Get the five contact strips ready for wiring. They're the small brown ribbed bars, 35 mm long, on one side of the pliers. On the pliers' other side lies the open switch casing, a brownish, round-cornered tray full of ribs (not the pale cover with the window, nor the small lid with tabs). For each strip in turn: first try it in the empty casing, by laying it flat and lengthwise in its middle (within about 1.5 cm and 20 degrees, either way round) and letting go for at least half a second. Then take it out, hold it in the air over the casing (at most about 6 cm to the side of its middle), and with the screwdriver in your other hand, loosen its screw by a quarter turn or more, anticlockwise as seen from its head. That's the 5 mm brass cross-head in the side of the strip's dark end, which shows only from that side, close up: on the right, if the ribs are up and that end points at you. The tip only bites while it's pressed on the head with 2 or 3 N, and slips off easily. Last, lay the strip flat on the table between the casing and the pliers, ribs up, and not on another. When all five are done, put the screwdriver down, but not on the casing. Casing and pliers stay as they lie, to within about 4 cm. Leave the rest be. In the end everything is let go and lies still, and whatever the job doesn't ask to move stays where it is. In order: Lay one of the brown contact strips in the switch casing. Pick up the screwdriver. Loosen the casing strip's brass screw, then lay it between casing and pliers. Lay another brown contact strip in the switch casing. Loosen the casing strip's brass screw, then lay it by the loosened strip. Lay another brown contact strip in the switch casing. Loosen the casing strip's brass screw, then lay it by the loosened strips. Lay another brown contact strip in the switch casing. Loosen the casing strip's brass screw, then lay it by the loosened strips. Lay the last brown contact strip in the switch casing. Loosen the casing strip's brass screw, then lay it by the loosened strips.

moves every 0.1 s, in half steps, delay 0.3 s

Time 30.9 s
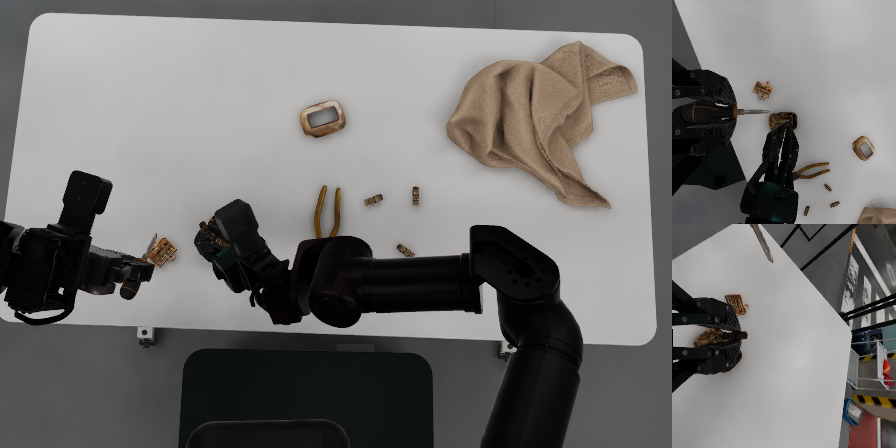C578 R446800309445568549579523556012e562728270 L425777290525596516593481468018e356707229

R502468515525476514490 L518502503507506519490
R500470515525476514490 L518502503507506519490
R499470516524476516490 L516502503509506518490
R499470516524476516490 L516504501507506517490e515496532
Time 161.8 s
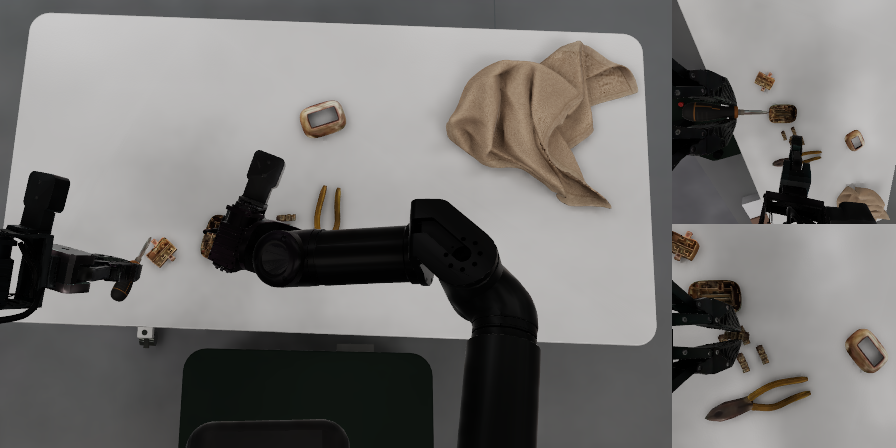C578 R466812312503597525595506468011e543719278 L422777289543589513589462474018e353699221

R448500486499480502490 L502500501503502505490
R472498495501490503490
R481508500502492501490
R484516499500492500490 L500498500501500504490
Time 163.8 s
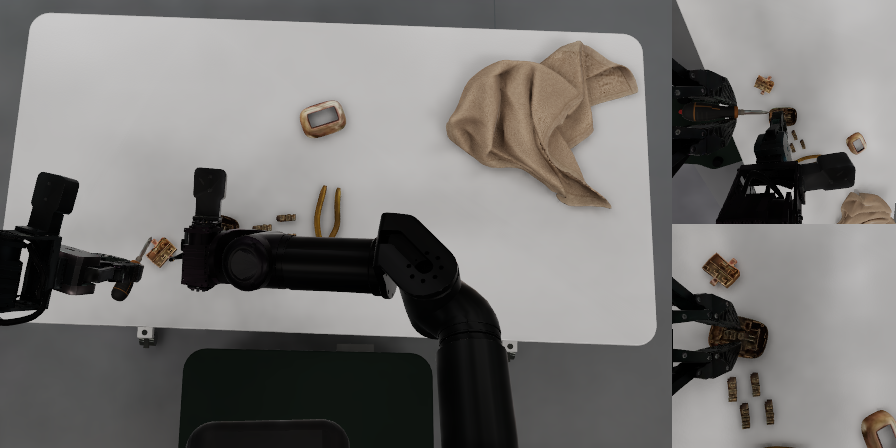C578 R449819308494596526600507496019e532728273 L422777289538591514590467472018e354698222

hold
hold
hold
hold
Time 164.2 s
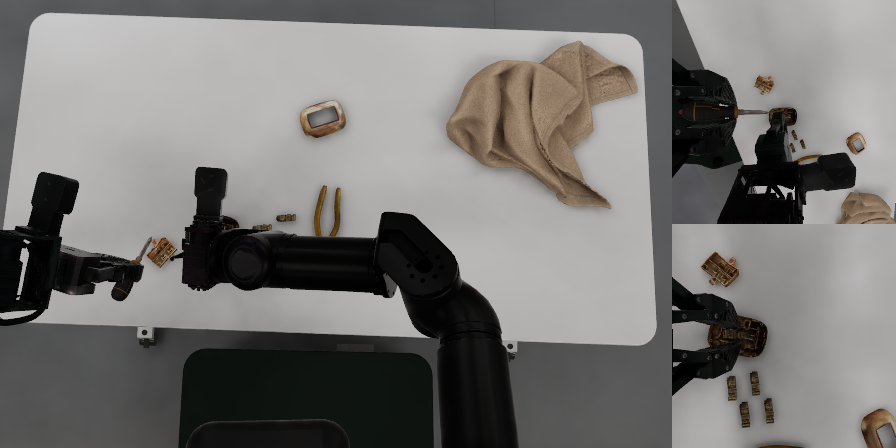C578 R449819308494596526600507495019e532727274 L422777289538591514590467472018e354698222

R501502498
R499502497
R499502496
R497502495
R497502495500498500481
R497502495500498500481
R497502495500498500487
R497502495500498500489
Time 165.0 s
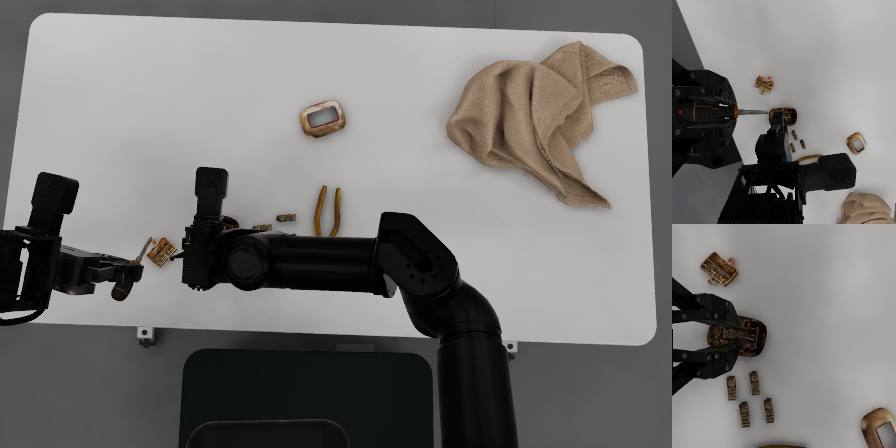C578 R449819308495596527600507495016e532727274 L422777289538591514590467472018e354698222

R497502495500498500489e501510496
R497502495500500500489e501510496
R499502496
hold
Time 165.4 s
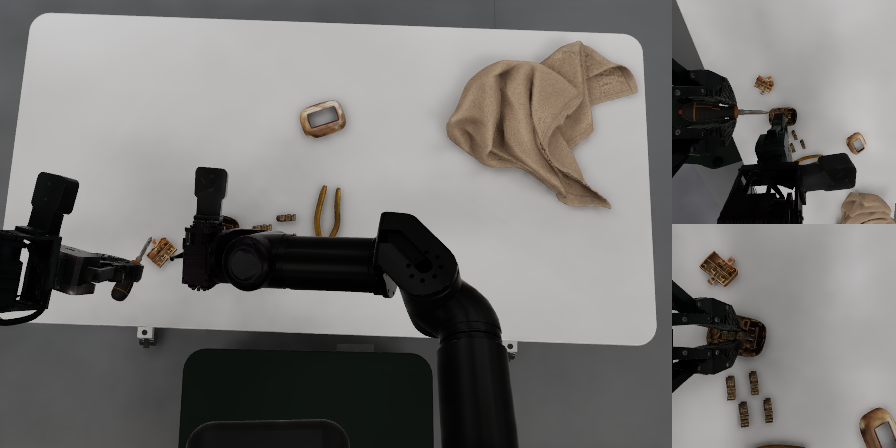C578 R449819308494596527600507496012e532727274 L422777289538591514590467472018e354698222

R503490497
R503478497
R499464504506492506490
R496456511513486511490
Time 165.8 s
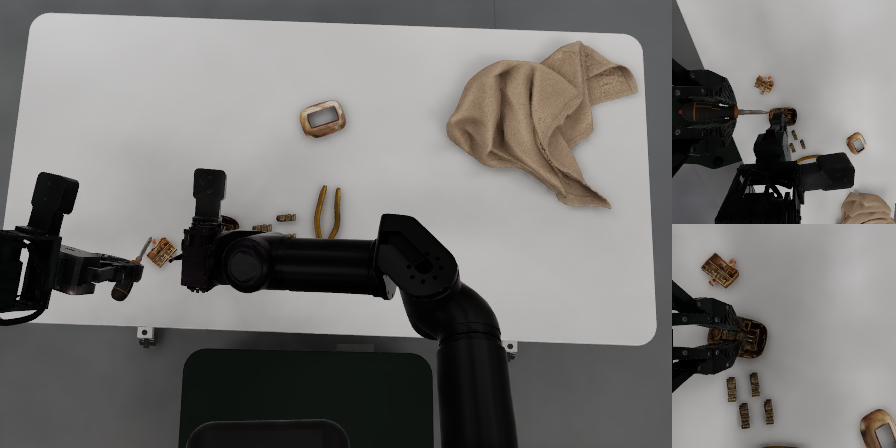C578 R449819308494596527600507496012e533728273 L422777289538591514590467472018e354698222

R501460511519480512490
R499466510523474514490
R501470509525472514490e560506496
R501470509525474514490e559508491
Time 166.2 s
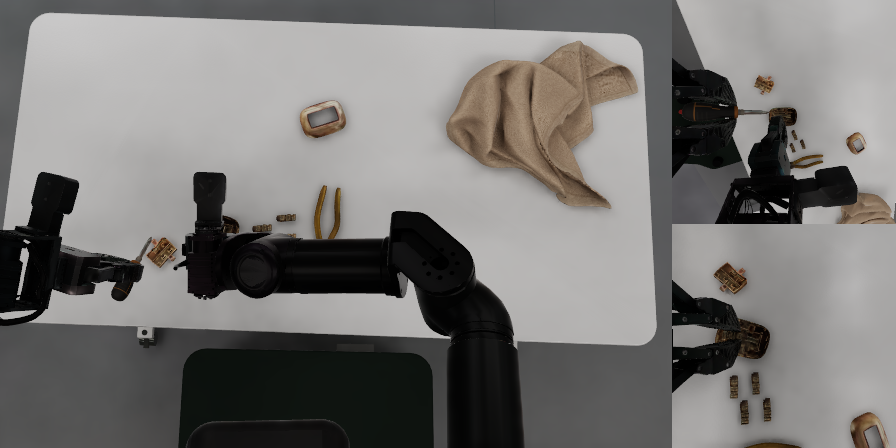C578 R448813307488594531599512504012e538727274 L422777289538591514590467472018e354698222

R501472504522476515490 L500500500501502503490
R500470506522474515490 L502500501
R501472509522474515490 L506502502504502508490
R503470511525474514490 L509502505506502514490
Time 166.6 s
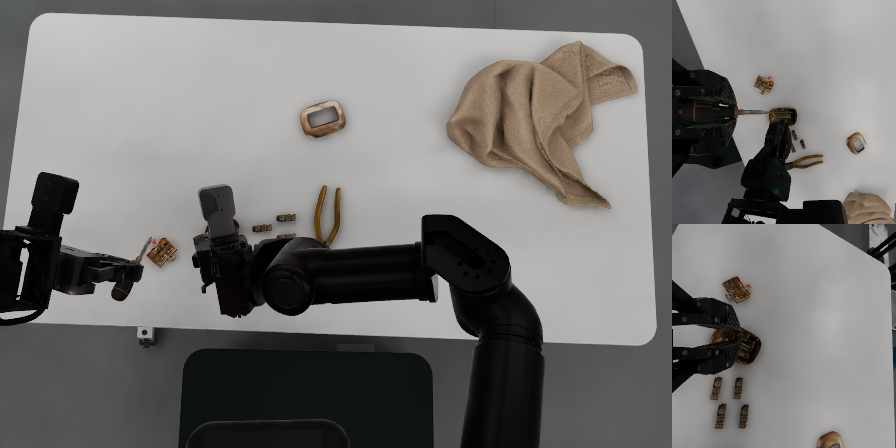C578 R447808308471585543595520526012e549727274 L422777289538591514590467472018e354698222

R501472509525474514490 L516502501507504517490
R501470511525474514490e546498487 L516502501507506519490
R500470513523474514490e544500487 L515502500507506519490
R499470510522476515490 L516502503509506519490
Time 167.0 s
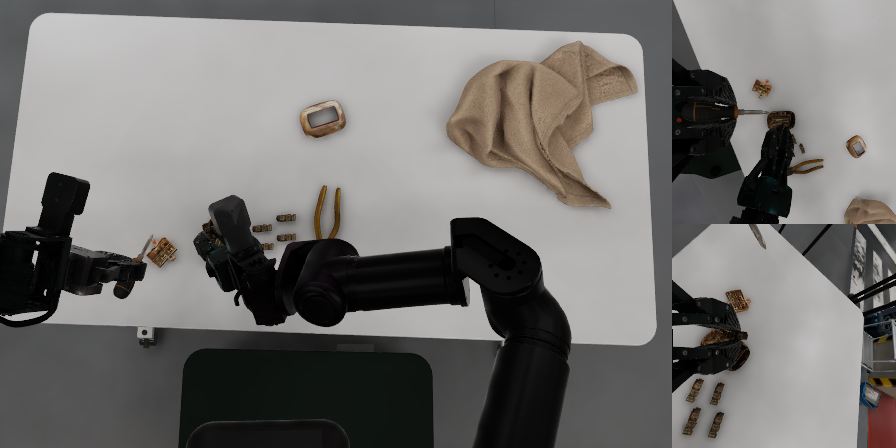C578 R446802309452573548584524548012e558725273 L423777291531593517592475470018e354698224

R498470512524476516490 L516504501507504519490
R501474509523474514490 L516504501507506519490
R500472513523476514490 L514504502507506519490
R500468519525476514490 L516502501507506519490
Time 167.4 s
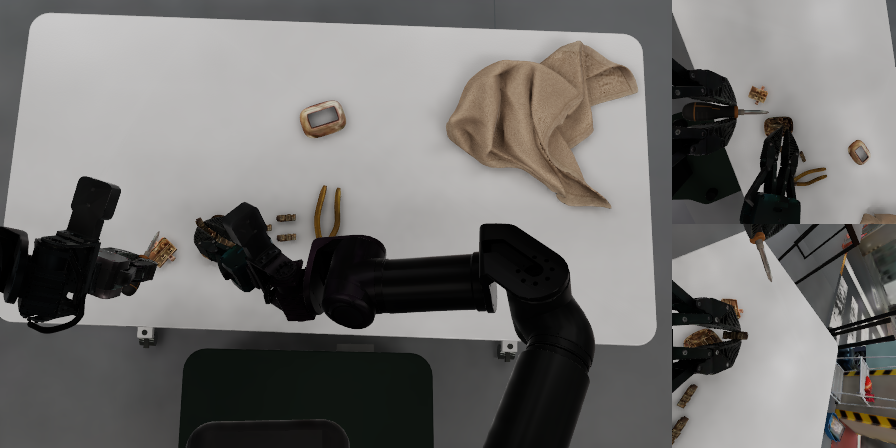C578 R445797310434558548570523568012e566725270 L426777292518596522594490466018e356698230

R499470516525476514490 L516502501507504519490
R500472519525476514490 L515504500507504519490
R499472516523476514490 L514504502505506516490
R500476515521478513490 L513506504504504514490
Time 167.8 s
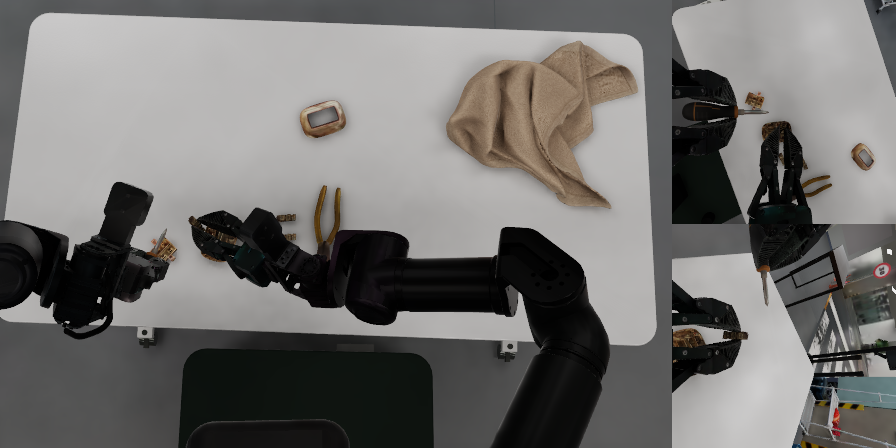C578 R443791310420543542552517584012e571724269 L428777293506596527593505464018e358698237

R500482515516486509490 L509504505501502509490
R502490513509492505490 L507506504
R496486505507492504490 L503506509
R496486507509494505490 L503506511
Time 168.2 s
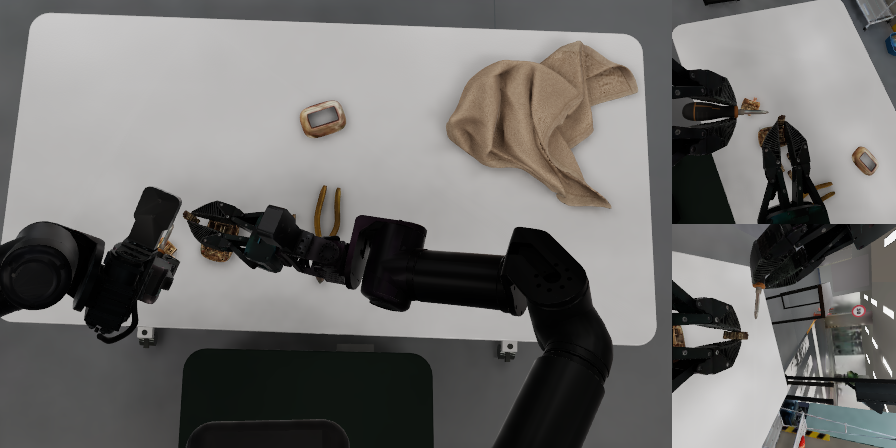C578 R442786312410529532536508593012e572725268 L431777295496595531591516462018e362698245

R496486507509494505490e499510496 L505506510501500503490
R498490506505496504490 L503504509
R500490508 L502504507e507486511
R501494509 L500504506e504486508
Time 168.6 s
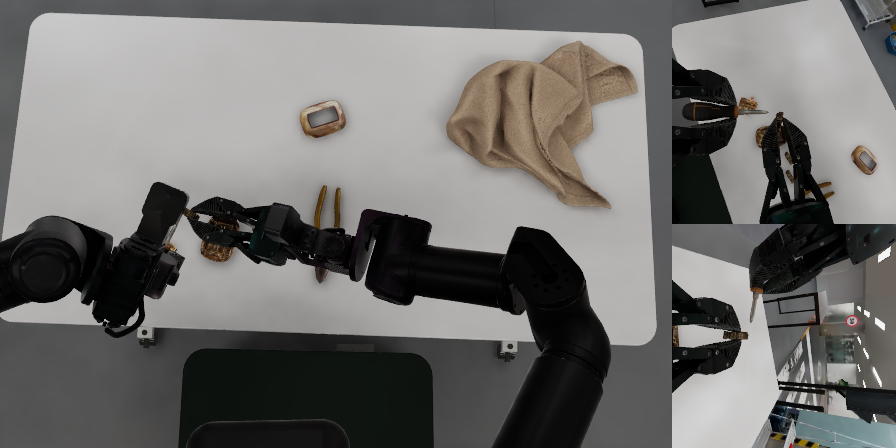C578 R442785313407524528530504595012e572726267 L432778297495595531591517462018e364698247

R500492506 L497502503
R500492506
R501494504
R501496504
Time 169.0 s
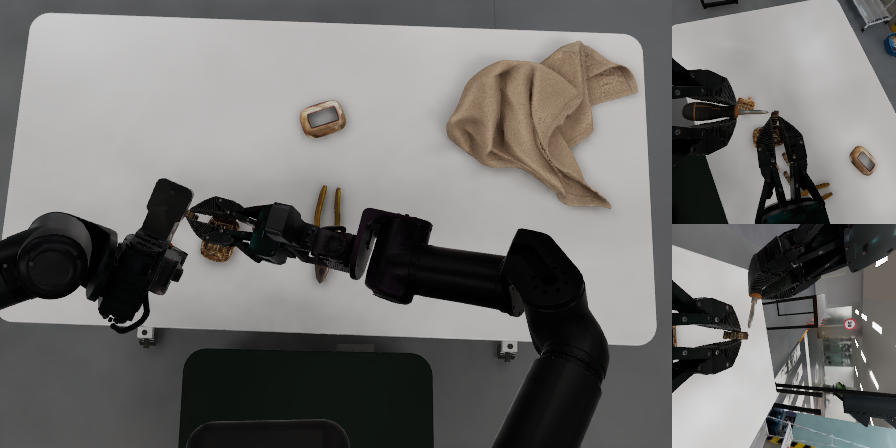C578 R442784313407523527529504596012e571727267 L433778298495595531591518462018e365696249

hold
hold
hold
hold
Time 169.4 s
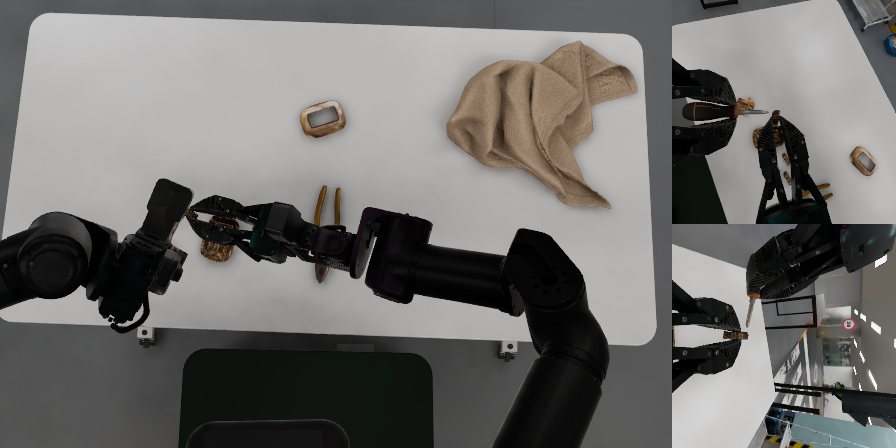C578 R442784313407523528529503596012e571727267 L433779298494595532591518462018e365696249

L502498501
L503494503
L505494504
L504496508
L504498508
L502498507
L503498505e505484506
L503498505e505482506
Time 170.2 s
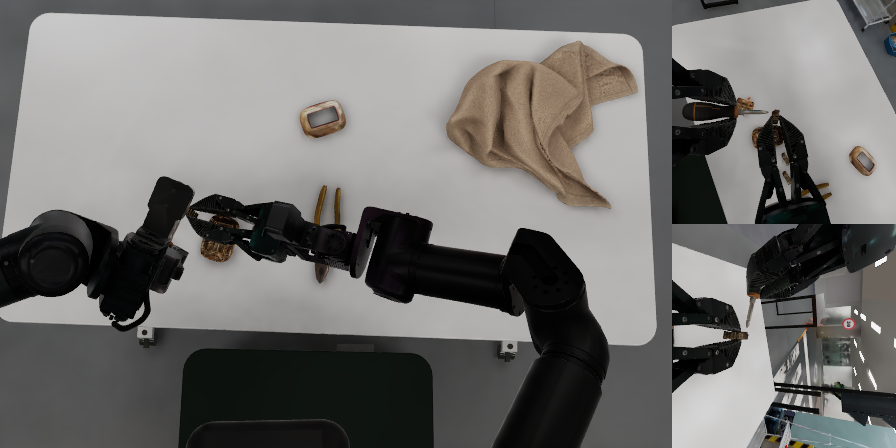C578 R442784314407523528529503596011e571727267 L433778299494595531591518462018e365696250

L501500504
L503500503
L503500503
L503500505
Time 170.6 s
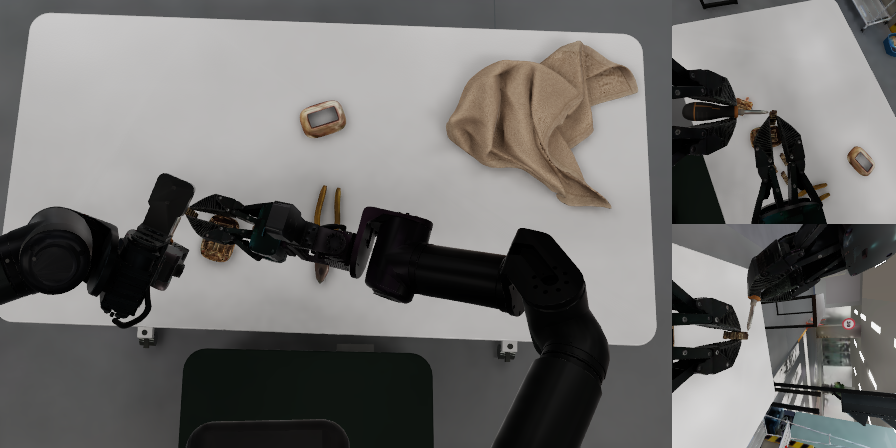C578 R442784313407523528529503596011e571727267 L434778299495595531591518462018e366694251

L505502506
L505502506
L505502506
R497498495 L503502505e506486506
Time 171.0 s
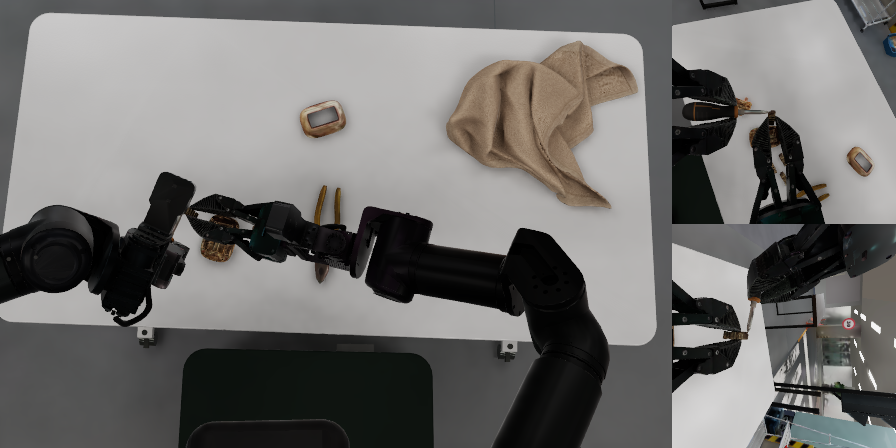C578 R442784314407523528529503596011e571727267 L434778300494595532591518462018e366694251

R497498495 L503500505e505486506
R497498495 L501498504
R497498495 L501498504
R497498495 L501498504
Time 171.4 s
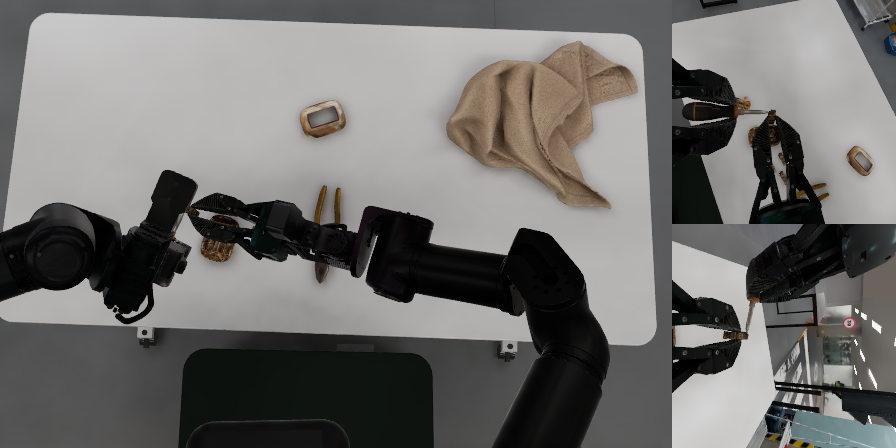C578 R442784314407523528530503595011e572727267 L434778301495595531591518462018e367693252

R497498495 L501498504
R497498495 L501498504
R497500497 L501498504
R497500497 L501498504
R497500497 L501498504
R497500497 L501498504
R497500497 L501498504
R497500497 L501498504
R497500497
R497500497
R497500497
R497500497 L501498504499500497490
R497500497 L501500504498500493490
R497498495 L501500504496498486490
R495498494 L501498503493496481490
R495498494 L501498504491494474490
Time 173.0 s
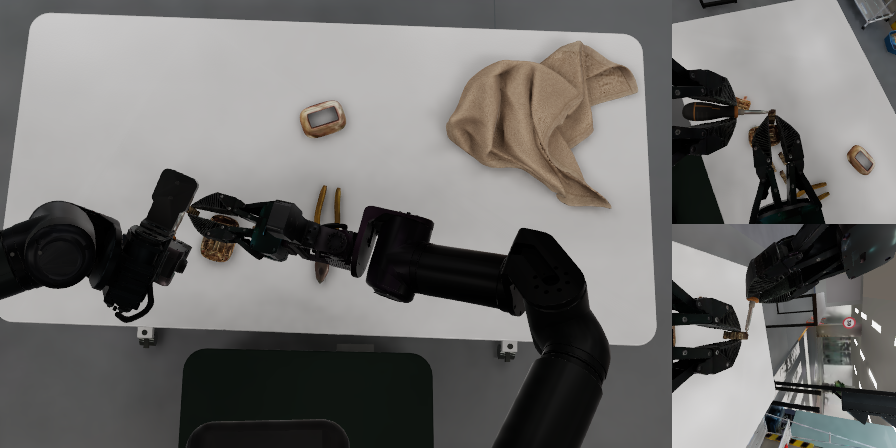C578 R442784314407523528530503595011e572727267 L435779301496595530591517461018e367692252

R495498494 L501498504489492469490
R495496494 L499498504487492467490
R495496494 L499498504488492465490
R494496494 L499496504488492465490
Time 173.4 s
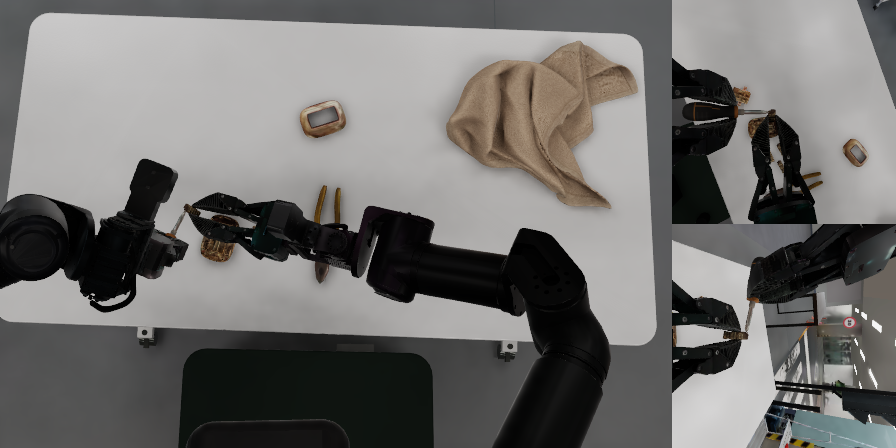C578 R442784314407523529530503595011e572727267 L435779301507596526593504462018e364693248

R494496494 L499496504487492467490
R495496496 L499498504487492467490
R495498496 L498498506486490464490
R495498496 L498498506486490464490
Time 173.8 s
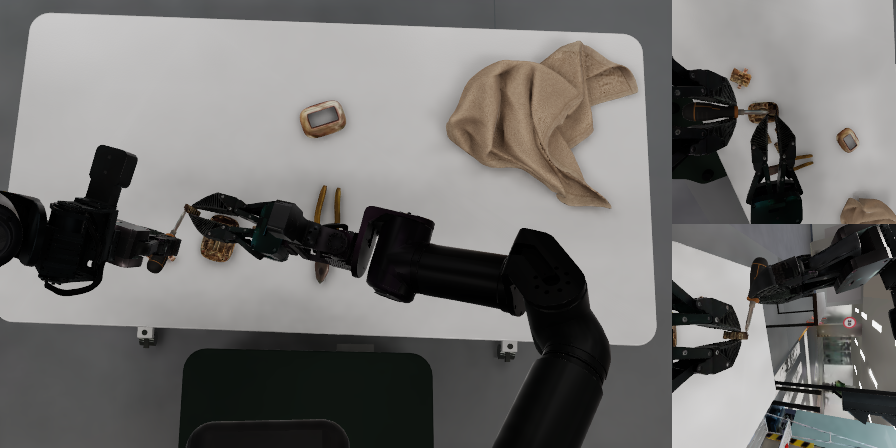C578 R442784314407523529530503595011e572727267 L435779301529594517592477468018e360695240

R495498496 L498498506487492467490
R495498496 L498498506487492467490
R495498494 L498498506488490465490
R495498494 L498498506486490464490
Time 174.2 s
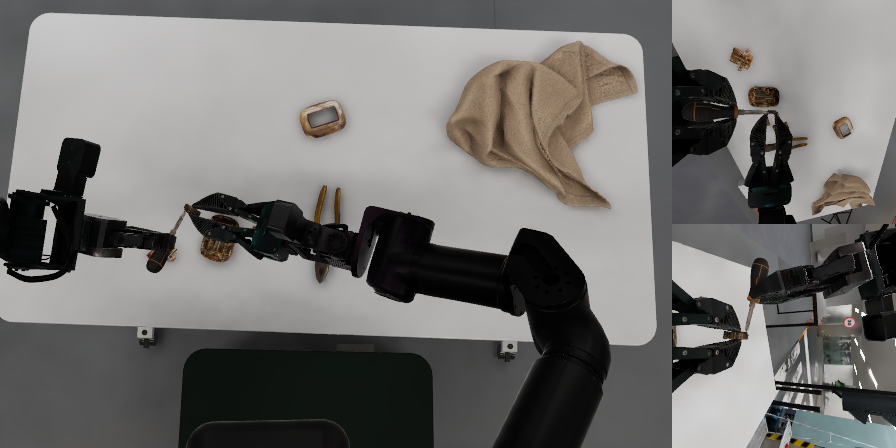C578 R442784314407523529530503595011e572727267 L435779301554584509583449477018e358697236

R495498494 L498498506486492466490
R495500494 L498502506487492467490
R495502494 L498502506487492467490
R495502494 L499502504486492466490
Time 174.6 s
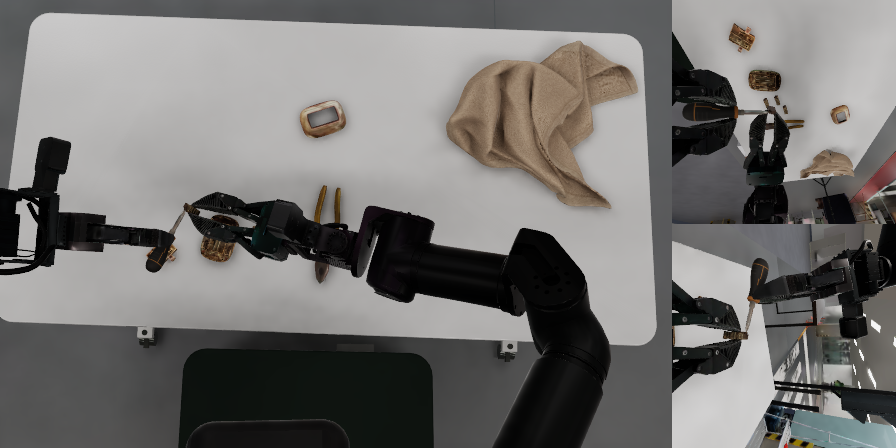C578 R442783314407523529530503595011e572727267 L435778301573568505568428487018e358700236

R495502494 L498502506486492466490
R495502494 L498504506487490467490
R495504494 L498504506487490469490e514536517
R495504494 L498504506487492469490
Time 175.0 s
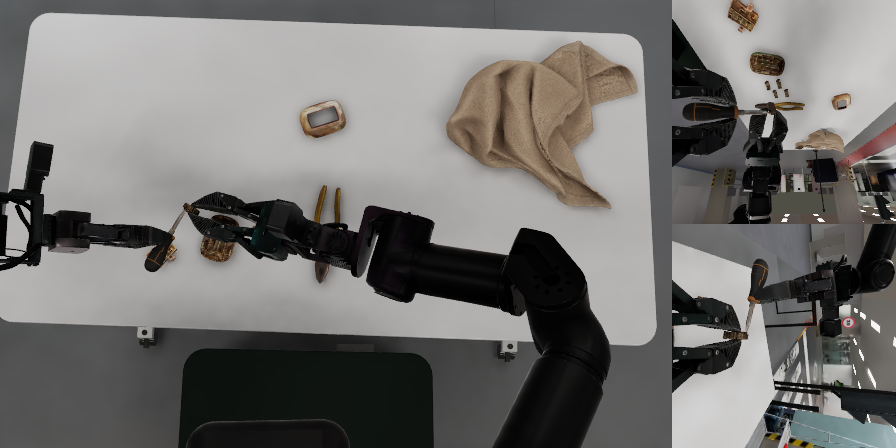C578 R442783314407523529530503595011e572727267 L435778301586551503551414496018e359702238

R497502495 L498502508486492466490
R497502495 L498502506486492466490
R497502495 L498504506487492467490
R497502495 L498504506489492469490
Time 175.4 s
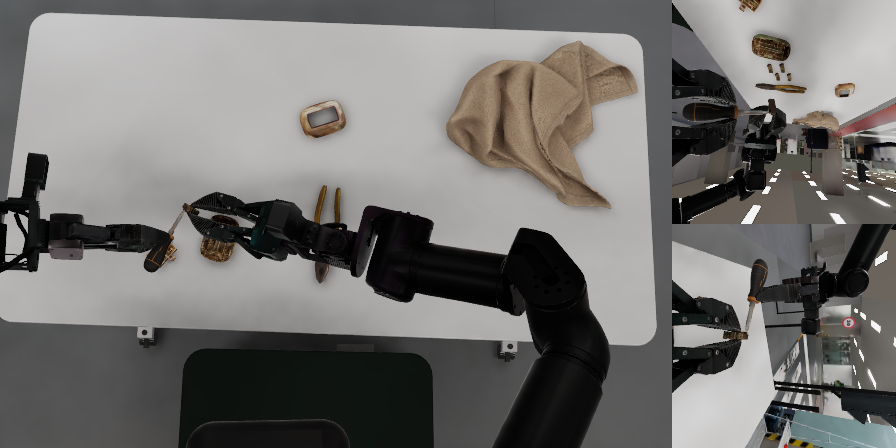C578 R442783314407523529530503595011e572727267 L435778301596527503526404508018e362709242

R497504495 L498506506488492471490
R497502495 L498504506491492476490
R498502493 L498504506493494483490
R498502493 L496502505497496491490
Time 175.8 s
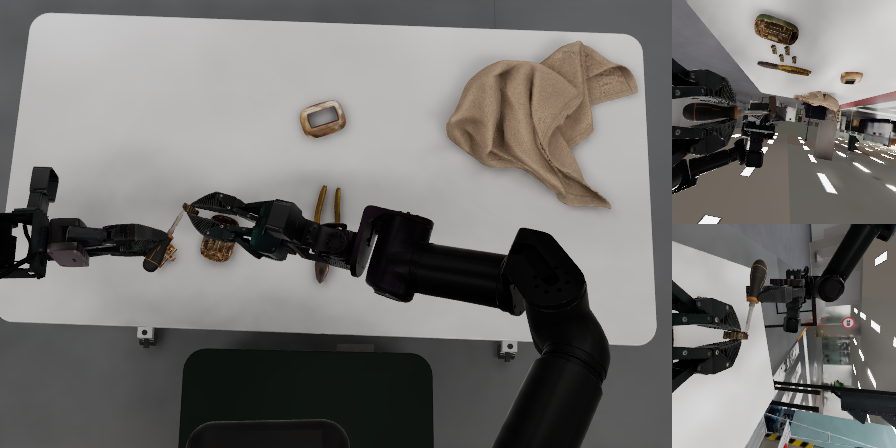C578 R442783314407523529530503595011e572727267 L435778301600503506502402518018e367716248

R498502493 L498502506
R498500493 L498502506
R498500493 L499500504
R496500492 L499500504
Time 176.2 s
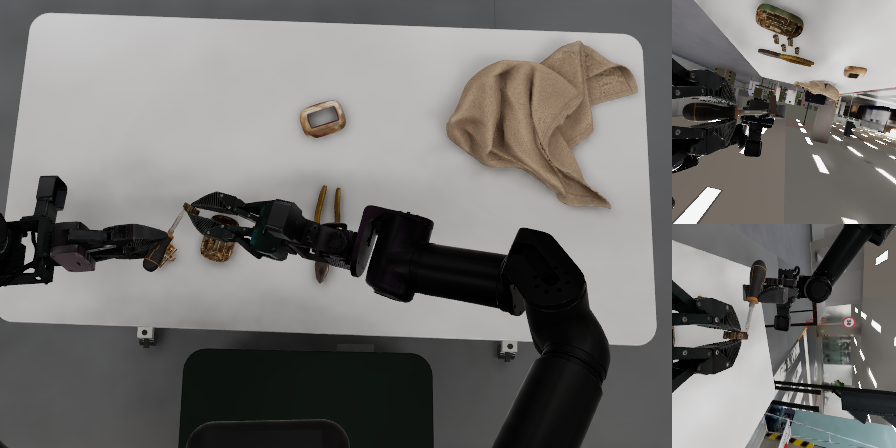C578 R442784315407523529530503595011e572727267 L435778301599493509491403523018e371721250

R496500492 L499500504
R496498492 L499500504
R496498492 L499498504
R496498492 L499498504
R496498492 L499498504
R496498492 L499498504
R496498492 L499498504
R496498492 L499498504
R496498492 L499498504
R496498492 L499498504
R496498492 L497498497
R496498492 L492496491
R499500496501498498490 L488494479
R503504499 L484496470501500503490
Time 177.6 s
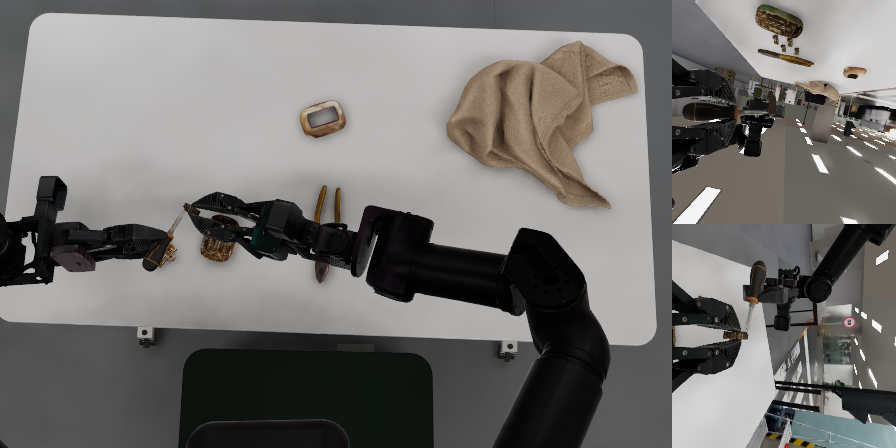C578 R442784315407523529530503595011e572727267 L435779301599493509491403523018e371721250

R520516502500498487490 L484504484506500514490
R536528505497496476490 L489512503510502522490
R551532510498496468490 L491510522514502528490
R558536508499494464490 L493518529515504532490
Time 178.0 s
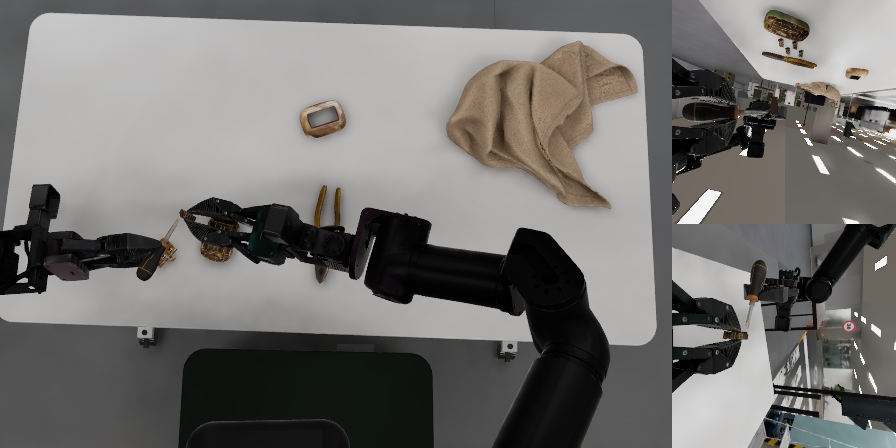C578 R441783312406523526528503596011e572727267 L433778297599494509492403522018e367719247

R561538505499492462490 L492516533517502533490
R561536507500492460490 L494520532517504533490
R559534506499492462490 L492518531518504531490
R555534505499492462490e494460511 L496518532517504533490
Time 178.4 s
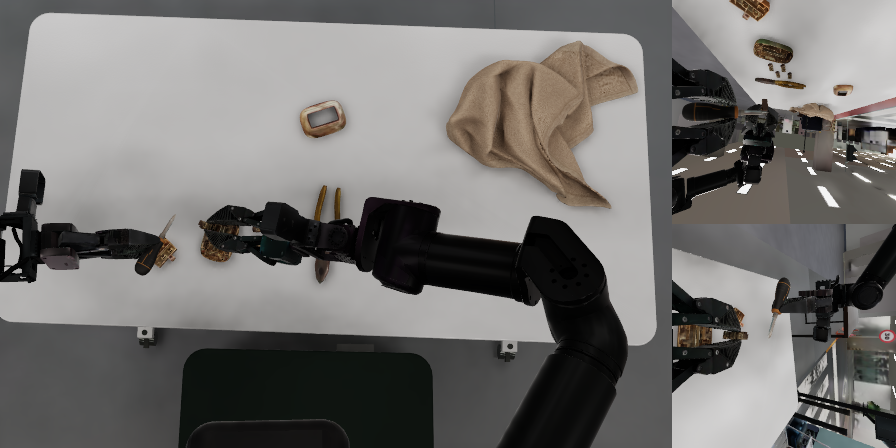C578 R448790309411542519521500598011e575718269 L430783300599515507514402513018e365715245

R554536502499492462490e488466513 L495518530517504533490
R549530503499492464490 L497518530515504532490
R551532504499490462490 L495520530515504532490
R553536504499490462490 L497518530517504533490
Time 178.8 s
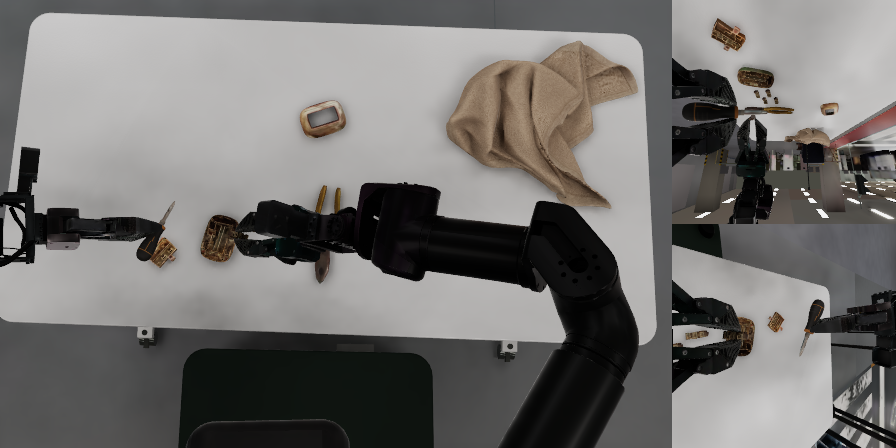C578 R459799307426566511513498599011e575708272 L428790307592539508539408500018e363711244

R553536506499492462490 L495520530517504533490
R551536504499492462490 L497520529515504532490e499502497
R547534504499492464490 L497522529515504532490e500506500
R547536504501492465490 L500522525516506530490
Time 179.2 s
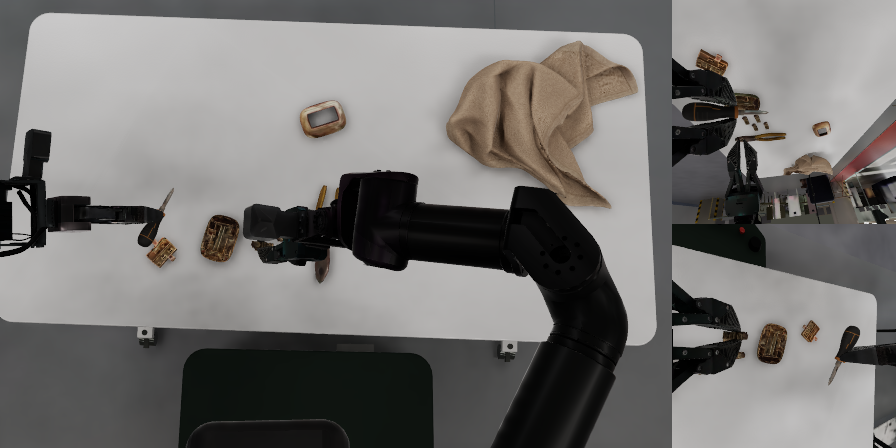C578 R470807304447585503502498600011e567701276 L426796315577562512564424487018e363708244

R535542509501496475490e464516508 L500526525515506532490
R522546509500498485490e478534504 L502526526515506532490
R514538509500502494490 L502524526515506532490
R505524510 L500526525514504534490
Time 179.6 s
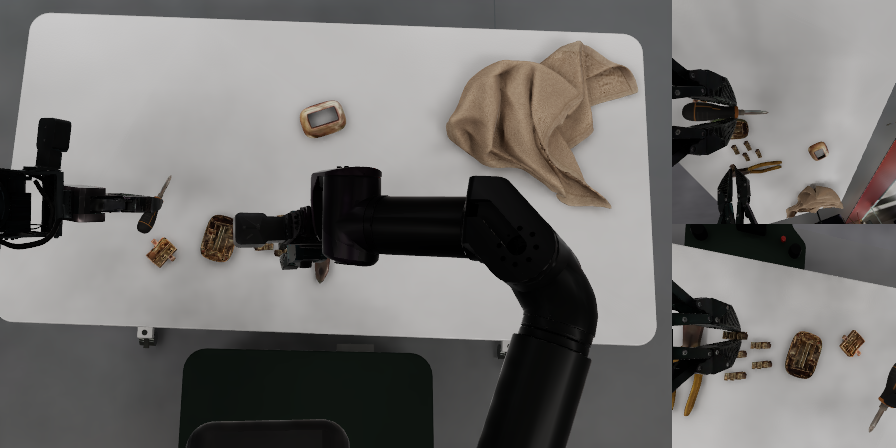C578 R478815302469595498494500600011e557698279 L424801321559578519580445477018e363708245

R507512513 L501526523514506534490
R508504513 L501528523515506532490
R508504513 L499530523515506532490
R508504513e508514496 L501534517511506531490
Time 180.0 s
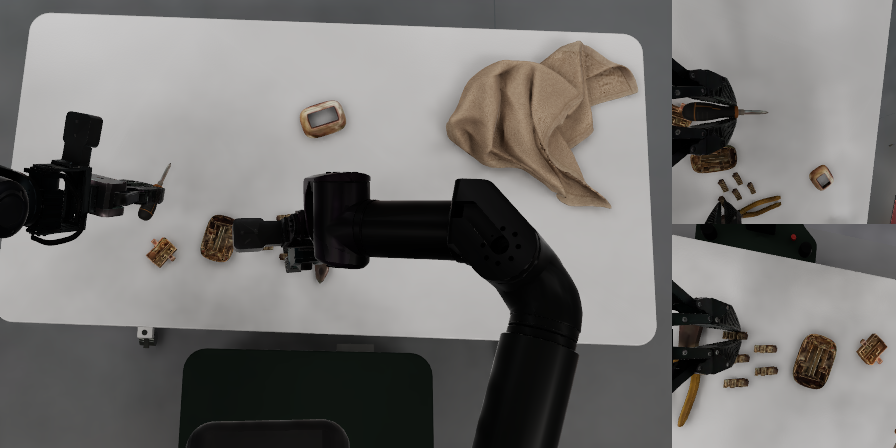C578 R480821301473596497492501600011e554702280 L422806328541587527590467471018e365708247

R509504511e509516497 L505524504505504516490
R510504509 L505524497502502507490
R512504510 L496530499500500506490
R512504510 L501530496500500506490
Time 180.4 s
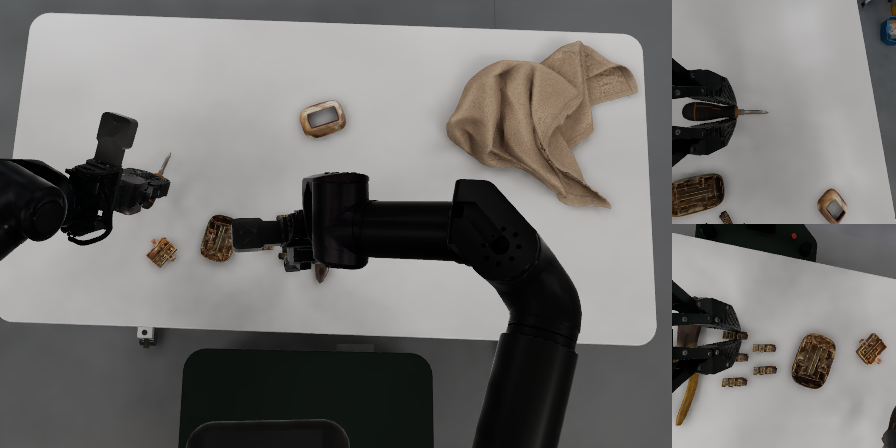C578 R479821302473596497492500600011e554703280 L420811334520591536594493466018e368710252

R512504510 L499524497
R512504510 L500518494
R512502510 L500518494
R510502509 L502518494
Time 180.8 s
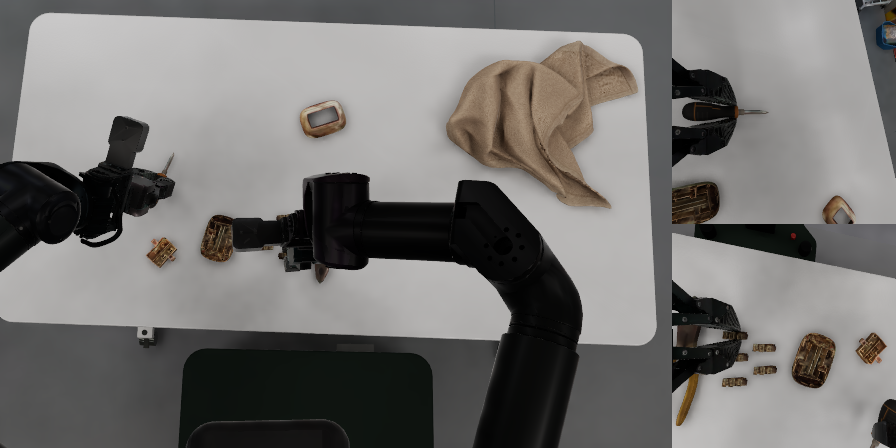C578 R479821302473596498492500600011e555704279 L421815336516591538594498465018e370712254

R510502509e508514496 L500520492
R510502507e508514496 L502518492
R507504504 L502514492
R508502502 L502510492
